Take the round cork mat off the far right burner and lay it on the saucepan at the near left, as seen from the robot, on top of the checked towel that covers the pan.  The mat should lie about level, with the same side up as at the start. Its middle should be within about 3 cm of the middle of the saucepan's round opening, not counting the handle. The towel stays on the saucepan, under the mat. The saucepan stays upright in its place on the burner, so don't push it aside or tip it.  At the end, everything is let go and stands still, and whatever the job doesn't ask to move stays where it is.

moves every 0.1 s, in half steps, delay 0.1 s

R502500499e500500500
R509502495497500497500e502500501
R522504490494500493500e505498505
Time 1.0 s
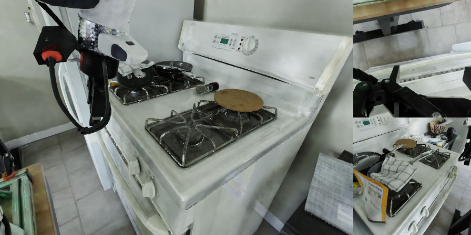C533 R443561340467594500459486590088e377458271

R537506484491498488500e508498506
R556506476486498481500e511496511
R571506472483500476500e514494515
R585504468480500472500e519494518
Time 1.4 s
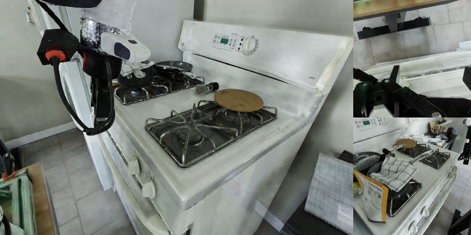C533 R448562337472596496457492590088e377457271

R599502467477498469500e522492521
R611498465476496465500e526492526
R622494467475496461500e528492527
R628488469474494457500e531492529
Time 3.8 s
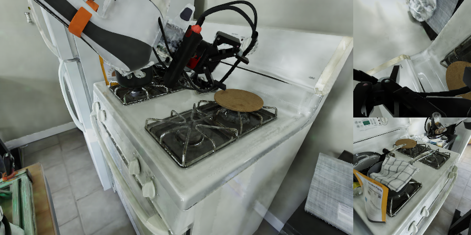C533 R539541363591541503460589523088e408457295

R512538567484456496500e544514525
R506542559485458498500e542514524
R503546549485460500500e539514522
R501548541484464502500e536514519
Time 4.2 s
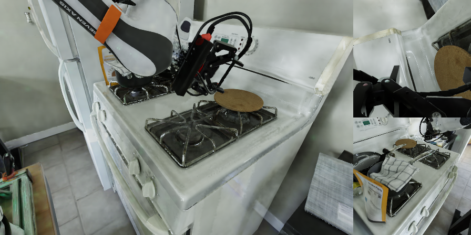C533 R540547371590539518459591507088e413458298

R498548532485468504500e536514517
R499544525485470504500e533512516
R497542519487474506500e528512513
R498538515489476505500e526510512
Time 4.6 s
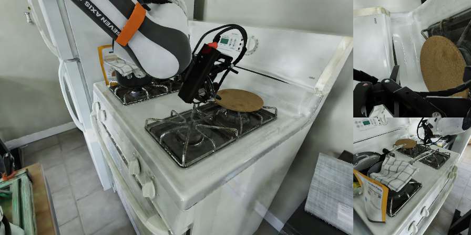C533 R539555376585543530458590490088e418460300

R497532511491480505500e522510511
R498526509491484505500e519508507
R500520506493488504500e514506506
R501512504497492503500e511504503
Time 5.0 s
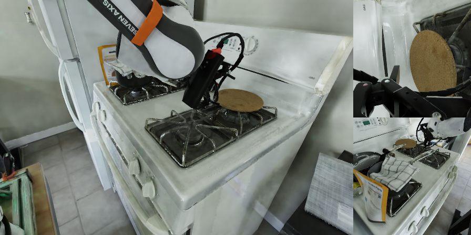C533 R538559377582546534458589483088e420461302

R501506502499494502500e507504502
hold
hold
hold
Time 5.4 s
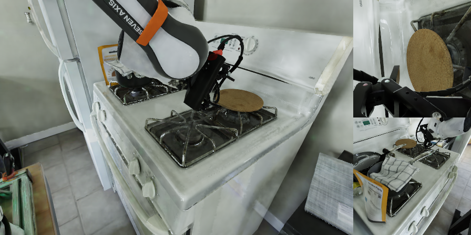C533 R538560378581546536458589480088e421462302

hold
hold
hold
hold
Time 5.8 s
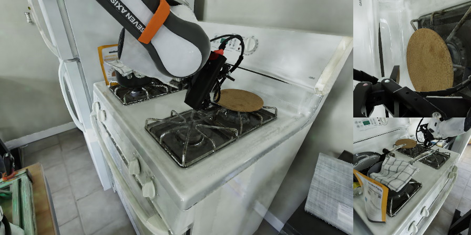C533 R538560377580547536457588480088e421462302

hold
hold
hold
hold
hold
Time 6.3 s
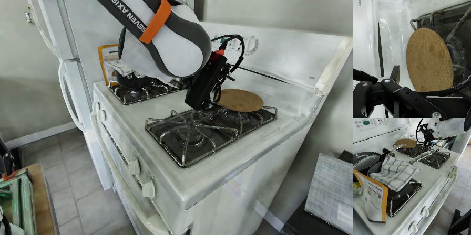C533 R538560378580547537457588480088e422462302

hold
R492512510499500502460
R485526521499498502460
R483544536498496507460
R484558546496494509470
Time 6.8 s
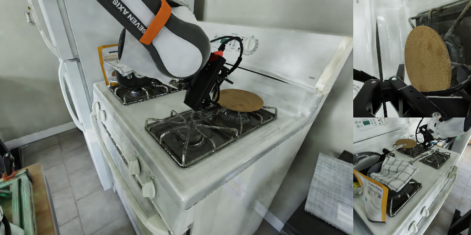C533 R536563380579548538456587479066e423463303

R503562549496496507479
R520560550497498505489
R534552542
R543544536
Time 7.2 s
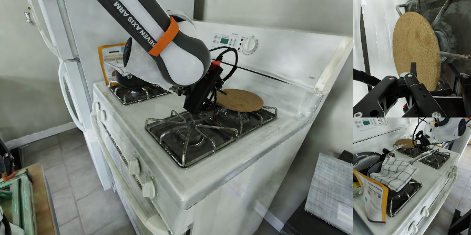C533 R537571386576551539454586477045e428466307

R543534530
R538526525
R530518519
R522512513
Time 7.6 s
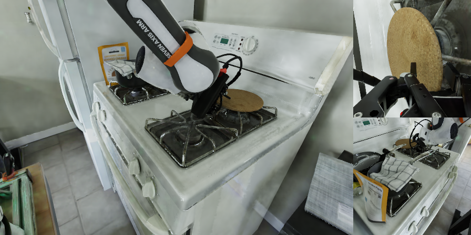C533 R542575389576552539453586477045e433470310

R514506506
R509502504
R504500501498502499460
R504500499498502499460
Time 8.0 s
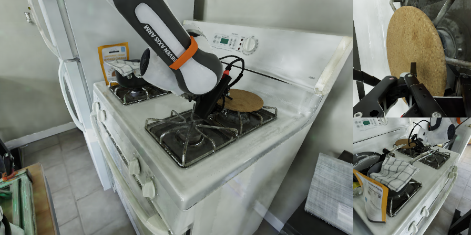C533 R544576391576551539454586478043e435472312

R502502499498502499460e506502492
R502502499498502499466e508502492
R501496498496502501472
R500490494496502501472
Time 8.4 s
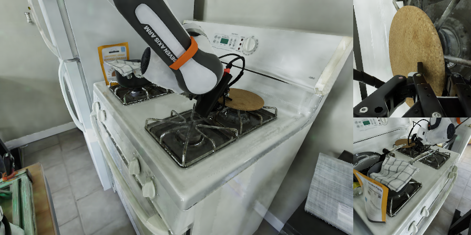C533 R544575391577551539454586477027e436472311

R501470496498502499472
R503452497
R501422498504500493490
R497400497506500486490
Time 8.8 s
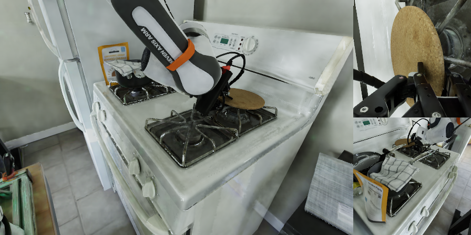C533 R545573392577551538454586477024e435471310

R479386491509500481477
R466382489510502476483
R446384484512502476488
R437376482513502472488
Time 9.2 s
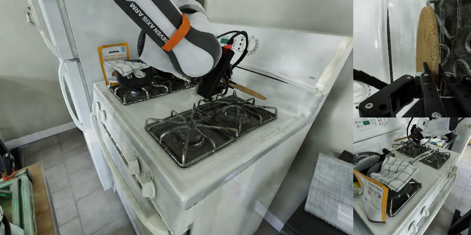C533 R546557393581543540461590481011e429467307

R435382481512502476489
R434392479508502483490
R449422479507502488490
R466450480504504491490
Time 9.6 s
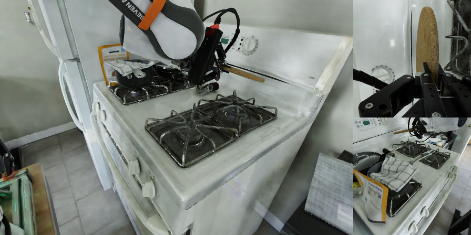C533 R538542392584534542469594485011e419461303

R479472483502504493490
R487484489503504495490
R490486492502502493490
R492484492502502493490
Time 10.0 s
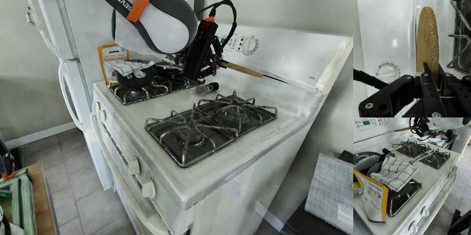C533 R536540391585534541470594485011e416459301

R490482494503502495490
R491484496
R495488497
R497494497
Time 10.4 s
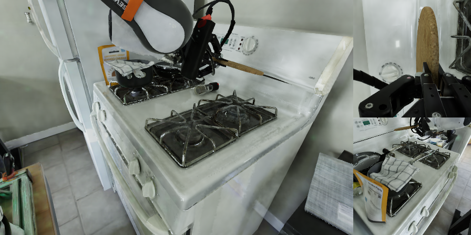C533 R535538390586531541472595486011e414459300

hold
R502504499
R504504501
R505504503
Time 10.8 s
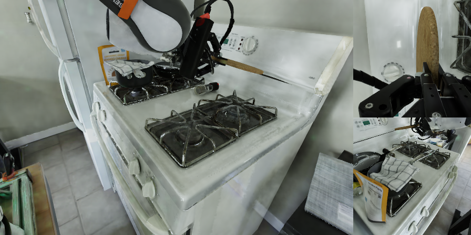C533 R535538390586531541472595487011e413459300

R505504503
R505502503
R505502503
R505502503
R505502503
R503502503
R503502503
R503502503
R503502503
R503500503
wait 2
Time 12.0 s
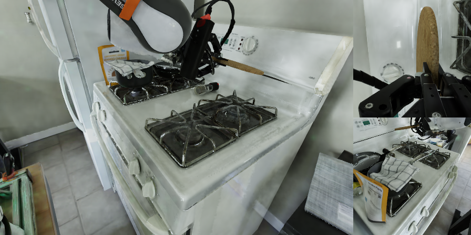C533 R535538390586531541472595487011e414459300

hold
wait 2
R479488508498496501490
R462476514498492501490
R438464523498486501490
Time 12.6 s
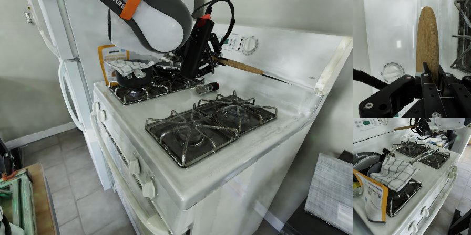C533 R535538391586531541472595487011e413459300

R418454525498484501490
R416454519498484499490
R407458517498484499490
R400464515498484499490
